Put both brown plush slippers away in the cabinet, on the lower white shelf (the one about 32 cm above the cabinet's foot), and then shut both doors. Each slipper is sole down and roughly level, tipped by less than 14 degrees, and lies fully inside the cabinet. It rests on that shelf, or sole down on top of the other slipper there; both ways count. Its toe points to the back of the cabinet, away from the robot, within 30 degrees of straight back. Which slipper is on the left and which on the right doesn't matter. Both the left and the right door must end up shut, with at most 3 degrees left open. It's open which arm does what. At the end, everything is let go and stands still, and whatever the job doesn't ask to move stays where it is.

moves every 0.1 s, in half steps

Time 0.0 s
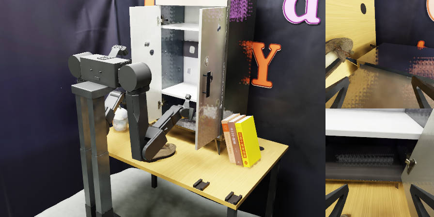C520 R546670682559535572578497438099e481682584 L456675754559540570525408531099e398684659

L498500491500508500494
L494500484502516499494
L487504475504524499483
L479508468504528502487e399500519
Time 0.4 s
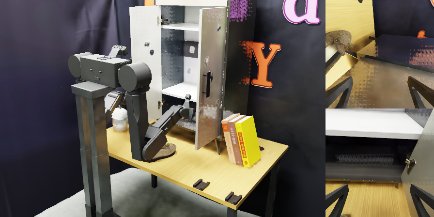C520 R546670682559535572578497438099e481682584 L457675750570537561526407527083e391684660

L480508467504528502479e396496525
L479504468509530505486
L489504462503532500476
L491506461502530499484
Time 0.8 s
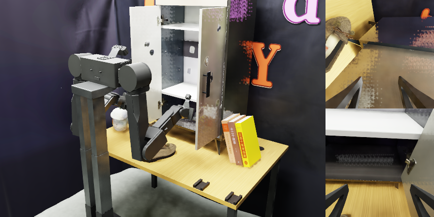C520 R546670682559535572578497438099e481682584 L455676743581536547530407520057e376683663

L490504466503528500468
L492510462501528502478
L505512459503528503464
L516516453501526504477
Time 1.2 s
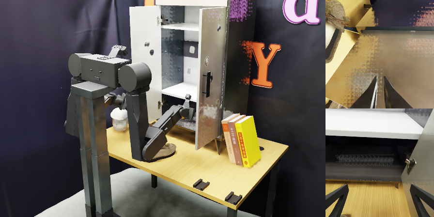C520 R546670682559535572578497438099e481682584 L455675735590534529532406509005e367681665

L522518455501518504490
L522518464504510505500
L523518468506506508500
L527518464508506509500
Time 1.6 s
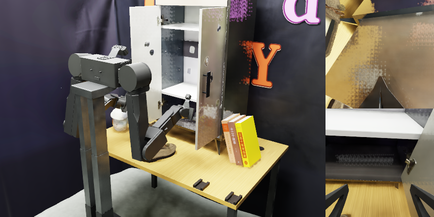C520 R546670682559535572578497438099e481682584 L460677730590536525537407502000e365681666

L533514462509506508500
L538514458511506509500
L542514457511506509500
L545510454509506508500
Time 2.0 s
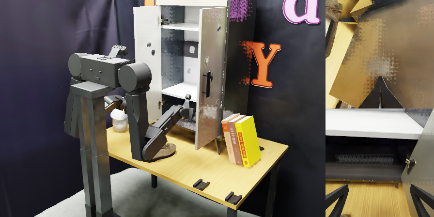C520 R546670682559535572578497438099e481682584 L465680725587541527544411492000e367681666

L548510460509506508500
L550506463508506506500
L548504470508504506500
L546504477508504506500
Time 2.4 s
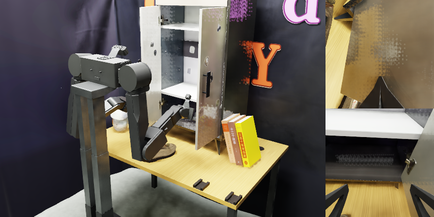C520 R546670682559535572578497438099e481682584 L472682720585544529550415484000e370682667

L533504483504504502500
L528506487504502502500
L525506489504500505500
L527502485503504503500
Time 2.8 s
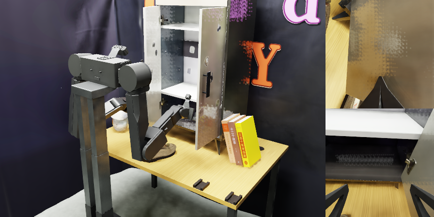C520 R546670682559535572578497438099e481682584 L476683718584546530552417480000e373682668

L527500488503504500500
L524502491504502502500
L524502491
L525500489501502502500
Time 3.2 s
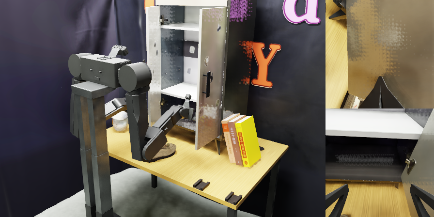C520 R546670682559535572578497438099e481682584 L479684717583547531554419478000e375682669

L524500491503502503500
L519498495
L512498495
L510498497
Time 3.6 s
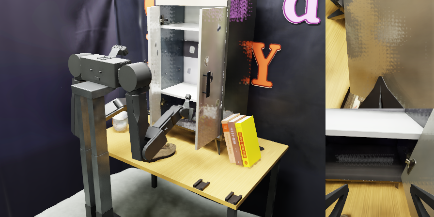C520 R546670682559535572578497438099e481682584 L480684716583547531555420476000e376683670

L509498498
L509498498
L509496498
L507498496
L506496498
hold
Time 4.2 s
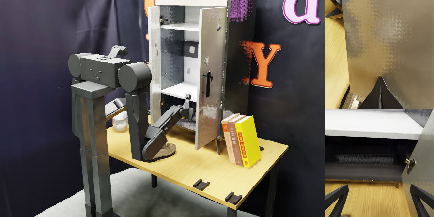C520 R546670682559535572578497438099e481682584 L481684716583547530554419477000e377683670

hold
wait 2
R480510498495504504500 L490504506507498505500
R462518498492506506500 L480510514511498509500
R430524504493504511500 L469518516513498515500
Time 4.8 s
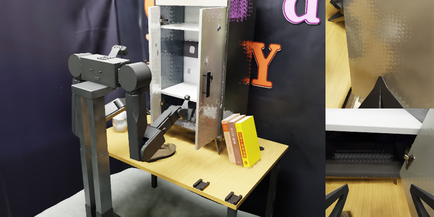C520 R543672681561540568575496434099e477682585 L480684717581549533557422474000e377683671

R417528504492506515500 L458524525518496519500
R423524502493506514500 L460522521515498518500
R426520505495506512500 L460524521515498521515
R426524499490508513500e457500499 L461524519515500521515
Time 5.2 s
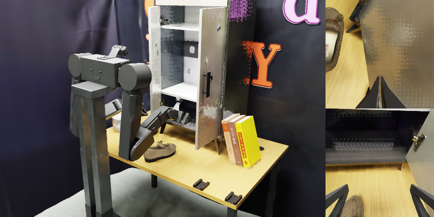C520 R530679680562550560571498429099e465683587 L474687721573554541567434467007e373681675

R420528501492506515500e462498495 L460528521514500523513
R419526503492502512500 L460530523514500523529
R422530494492506515500 L462532524514500523528
R419530497493504514500e462496492 L463530528513500525516
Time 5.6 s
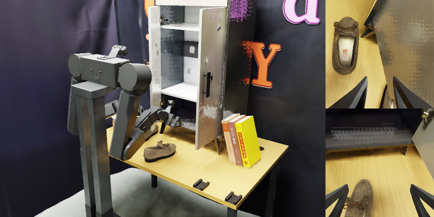C520 R516685678560560553567499425099e456682587 L468692725565560547576447462040e369680679

R425532492492504512500e483494480 L466530528511500525533
R429536489489498509500 L470528530512500524532
R432542484491500511500 L469532528512500524519
R429546481491502511500e481492474 L475534526509502526530
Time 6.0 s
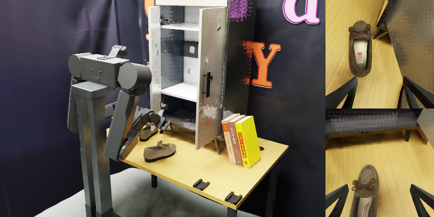C520 R503691675558566547564500423099e450681583 L463697729555566551583463459078e368678685

R424544488492502512500e491494476 L478534526509502526528
R430544488491496508500 L483530527509502524516
R459534485492498506500e505496481 L483522517504500517500e498492523
R455536483492498506500e506498482 L487522516504502517500
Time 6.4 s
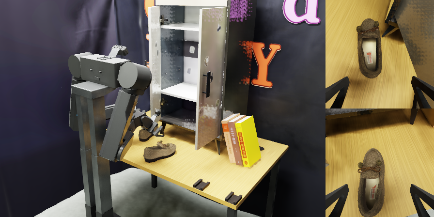C520 R492698672554572544562501422099e448680579 L462702732546571553587475457099e369677690

R475518498e525502489 L490514513503502513500e501494520
R461528491494498505500 L491520518504502517500
R472522492495498504500e516500492 L487516516504500515500e503494519
R458530488494498505500e509498489 L491520518504500515500
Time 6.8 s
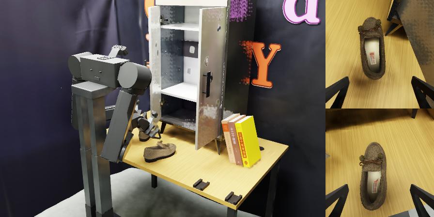C520 R487701671553573542561501421099e450680578 L462704734541573554588484455099e372677694

R468524493494496502500 L489516515503500513500
R481518495495496504500e520502496 L491510511501500507500e499494514
R477520491 L492510512502500509500
R481514495e525502495 L491510511502502509500e499494514
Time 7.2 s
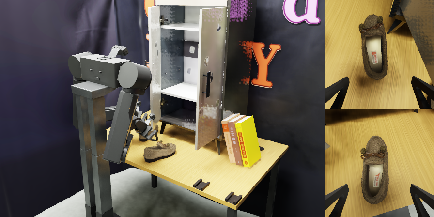C520 R483704669552575541562501421099e453680577 L463706734538575554588488455099e374676695

R475518492495498504500 L493512514503502510500
R474522493495498504500 L490514513502500512500
R475522492 L493514514503500513500
R478516495e523504502 L492508512502500509500e503494513
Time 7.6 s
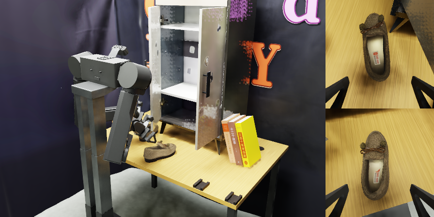C520 R480706668552576539560500420099e453680576 L463708736534577554589494454099e376676698

R475514495497498505500e524504504 L494508508501500507500
R483510501497494500500 L492508506501500507500
R489512499 L495508509501500507500
R483514498497498503500 L495508509501500507500
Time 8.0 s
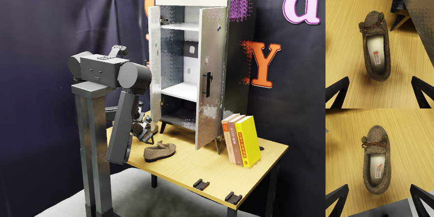C520 R478708667551577539561500421099e455680576 L463709736531578554588496454099e377675699

R486510499e522504505 L495506509e499496506
R485508497e522504505 L494506508
R488508502 L492508506502500506500
R493510498 L492506506
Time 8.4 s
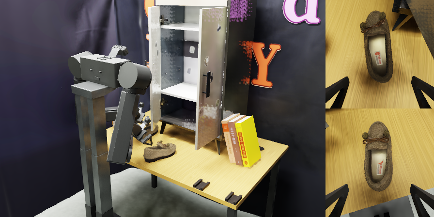C520 R476709667549578538561501421099e457681577 L463710737529579554588499453099e378675700

R493508498 L495504504
R496506498 L494502505
R496506498 L493502504
R496506498 L493502504
R496506498 L497502503
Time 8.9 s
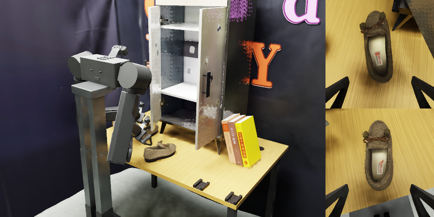C520 R475709667549578538561501421099e457681577 L463710737529579554588500453099e378675700

R497504497 L497502503
L497502503
hold
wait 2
R508516506502500496500 L502516509504498499500
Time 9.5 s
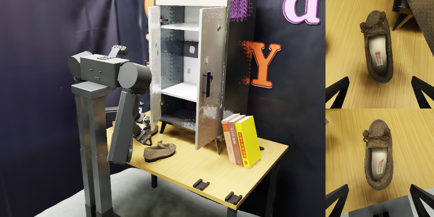C520 R475710667549578539561501421099e458681577 L463710737529578556589500453099e378675700

R517532514506500492500 L508532516509496495500
R525548518505498488500 L510556515507492496500
R534554521505498488500 L517566514506490495500
R534560521502500490500 L516576507500494497500
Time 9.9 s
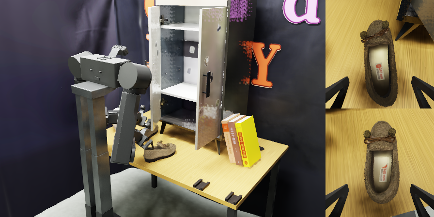C520 R478719671553572545563502422099e461682578 L467718744531570564590500456099e381677697

R539560519501502492500 L509578511500494500500
R538556518 L503568516
R534548516 L506562513494496502500
R526534515 L510540512
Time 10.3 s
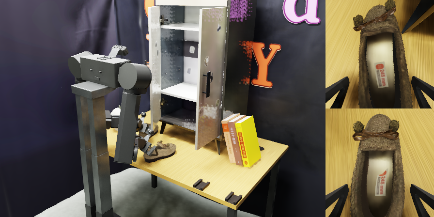C520 R484729673555571545564500423099e464682581 L467730746529570565591501458099e385678694

R518524516 L514524514
R509508514501504502460 L513512503497498497460
R505498512501504502460e505502512 L510508494496500498460
R503494510503502500460e505502509 L504508492497500500460
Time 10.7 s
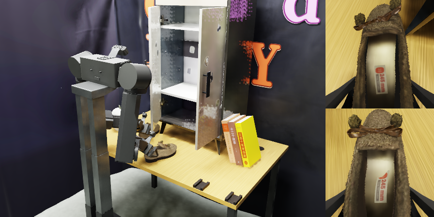C520 R486733674556571543562499422077e465683583 L468732749530570565591501458072e387678695

R502494512503500500460 L502508490497500500460
R499494508503500500460 L502506490497498500460
R499494508503500500460 L502506490497498500460
R499494508 L505506491497500500460
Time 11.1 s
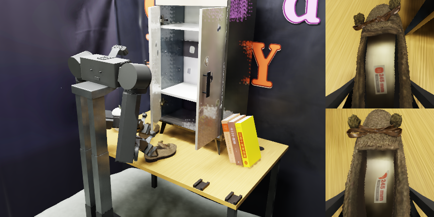C520 R486733674555571544562499422076e465683583 L468732749529570565591501458070e387678695

R501470507 L493492482
R499448506 L479480475
R499454508 L482482479
R505428506505498496490 L466466471
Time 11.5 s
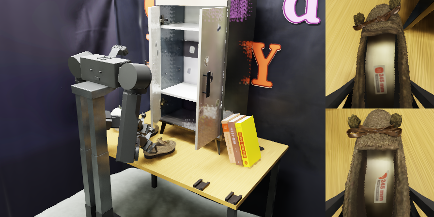C520 R485727674554573542562499422076e466683584 L466730745528572563591500459070e384679693

R509400498 L447444468
R509414511510500497490 L461452478505504496490
R507456515512500498490 L491468495506504495490
R501490502 L508476506505502496490
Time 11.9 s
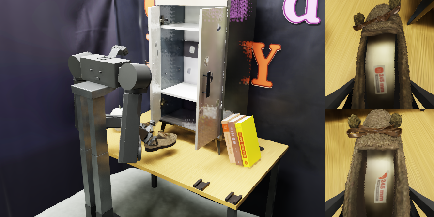C520 R486716675556571543562499422076e468683583 L459727740527573563591501459070e377678691

R499496498 L509478505505502496490
R500494500 L509478508506502495490
R500494500 L509478508506502495490
R500496500 L505484506
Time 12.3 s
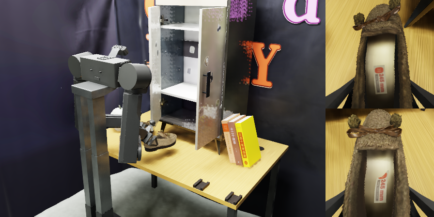C520 R486715675555571544562500422076e468683583 L460725740529572563591500459070e377678691

L502490506
L499494506
L499496506
L499496506
